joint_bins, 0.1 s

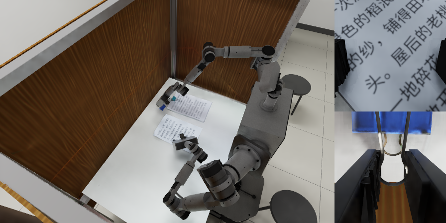R joints 8 92 111 55 107 -19 91, 590 -136 42, 46 -2 -89, 4 100 0, 19. L joints 52 80 -21 -108 -1 71 -57, 313 70 23, 43 -44 -79, -71 -70 0, 72. Camera 93 682 1207, 28 -53 -80, -89 -46 0

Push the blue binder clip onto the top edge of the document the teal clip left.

127 130 129 126 128 126 128 65 128 128 128 128 128 128 128 255
